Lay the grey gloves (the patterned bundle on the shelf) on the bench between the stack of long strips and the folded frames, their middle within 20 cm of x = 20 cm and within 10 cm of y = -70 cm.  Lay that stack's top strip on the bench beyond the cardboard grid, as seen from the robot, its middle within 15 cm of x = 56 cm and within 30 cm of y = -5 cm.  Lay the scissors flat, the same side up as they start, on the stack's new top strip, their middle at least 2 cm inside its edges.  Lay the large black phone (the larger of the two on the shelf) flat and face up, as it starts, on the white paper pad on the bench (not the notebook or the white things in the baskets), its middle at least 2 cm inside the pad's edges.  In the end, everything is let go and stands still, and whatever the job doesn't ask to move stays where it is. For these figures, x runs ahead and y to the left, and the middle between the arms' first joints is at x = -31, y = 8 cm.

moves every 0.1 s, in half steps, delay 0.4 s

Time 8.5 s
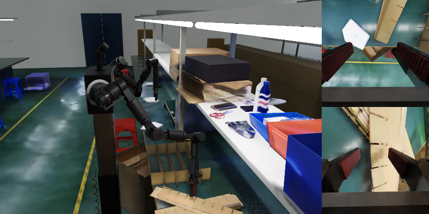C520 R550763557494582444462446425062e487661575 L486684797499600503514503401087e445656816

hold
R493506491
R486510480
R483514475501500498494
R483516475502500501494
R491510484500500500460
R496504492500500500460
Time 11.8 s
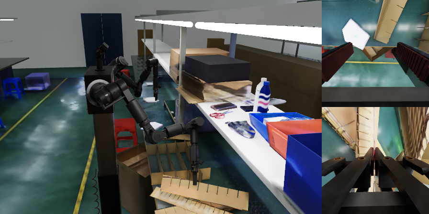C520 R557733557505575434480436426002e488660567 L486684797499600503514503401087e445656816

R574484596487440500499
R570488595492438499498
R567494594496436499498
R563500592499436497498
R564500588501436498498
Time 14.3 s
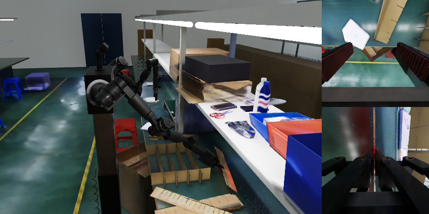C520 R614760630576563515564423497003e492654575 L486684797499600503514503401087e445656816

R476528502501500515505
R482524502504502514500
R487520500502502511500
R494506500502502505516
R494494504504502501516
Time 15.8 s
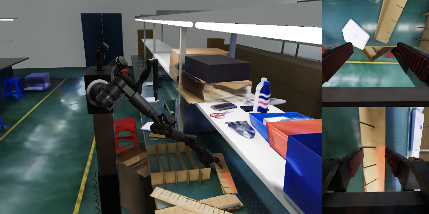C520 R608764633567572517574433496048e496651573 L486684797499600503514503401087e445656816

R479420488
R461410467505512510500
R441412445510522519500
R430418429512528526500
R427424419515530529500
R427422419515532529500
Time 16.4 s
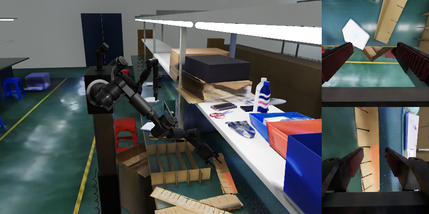C520 R602749631564575516576436491048e497648557 L486684797499600503514503401087e445656816

R428420422511532529500
R430414427507530528500
R434408430507530528500
R437404433503528527500
R438402436501528528500
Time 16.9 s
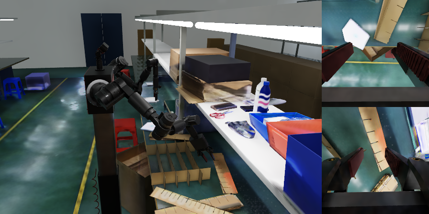C520 R581727610545589510583462459048e499635533 L486684797499600503514503401087e445656816

R440398441501526526500
R445394447500526523500
R452392456500522519500
R461386467501518515500
R472380482500514511500
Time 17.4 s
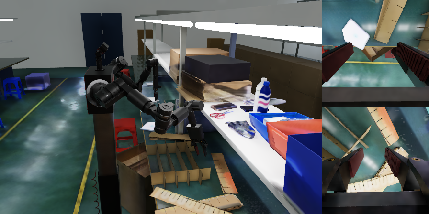C520 R564707595525597504577483438048e501622523 L486684797499600503514503401087e445656816

R481378493502510507500
R492372510
R498368518501502496500
R501366526502500494500
R503366529502498494500
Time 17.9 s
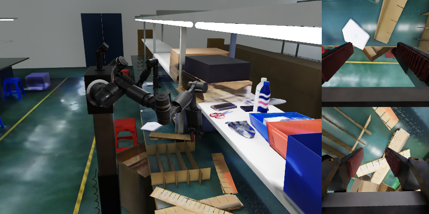C520 R554678588512599501568493427048e505608521 L486684797499600503514503401087e445656816

R513376530504500495500
R523386531505500493500
R548416532509498493500
R571440534513498492500
R596472534518500491500
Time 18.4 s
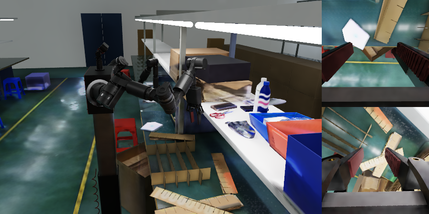C520 R555645592515599502566491426048e510599530 L486684797499600503514503401087e445656816

R614492536522500491500
R609502532522502493500
R598506528517502493500
R569504520512500496500
R544502513510500497500
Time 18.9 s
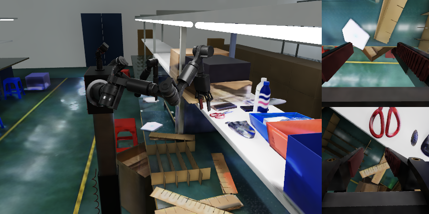C520 R577633601523596516567496426048e514594540 L486684797499600503514503401087e445656816

R521500507
R506500502
hold
hold
R506504508
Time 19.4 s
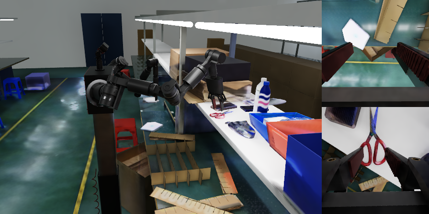C520 R591633604526593524567500426048e515595544 L486684797499600503514503401087e445656816

R513508517
R527520533
R538528547
R533538545499500502500
R525542537
R516536521
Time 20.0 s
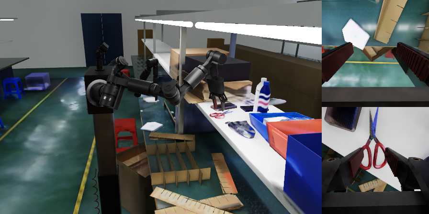C520 R595636609526593524567500426048e516596549 L486684797499600503514503401087e445656816

R509530512
R505516504
R502506501
hold
hold
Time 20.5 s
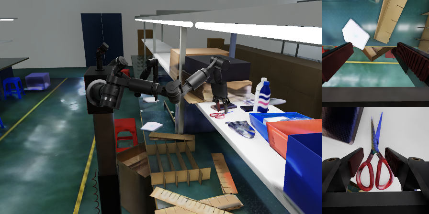C520 R600643615526593525567501426048e517597556 L486684797499600503514503401087e445656816

hold
R500502500
R500504500
R498504499
R500504500
R500504500
R500504500
R500506500
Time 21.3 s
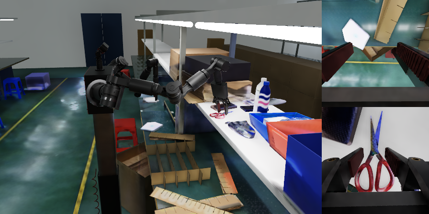C520 R600645615525594524567501426048e517598556 L486684797499600503514503401087e445656816

R500506500
R500500500
R500500500
hold
hold
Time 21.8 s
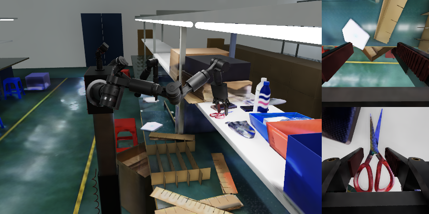C520 R600646615526594524567500426048e517598556 L486684797499600503514503401087e445656816

R499498502500500500494
R499496504500500500494
R497496503500500500481
R497496501500500500486
R498496499500500500463
R500498500500500500469
R500500500500500500470
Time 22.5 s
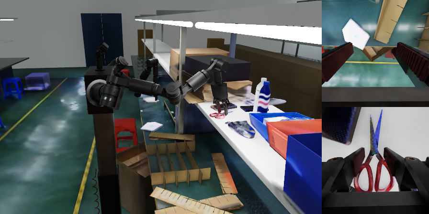C520 R600645615526594524567500426034e517599556 L486684797499600503514503401087e445656816

R500500500500500500470
R501500498500500500470
R494482498
R490464499
R488456498
R489452500
R494472500
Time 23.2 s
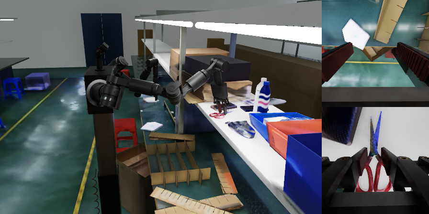C520 R600645615526594524567500426030e517598556 L486684797499600503514503401087e445656816

R498490499
hold
hold
hold
hold
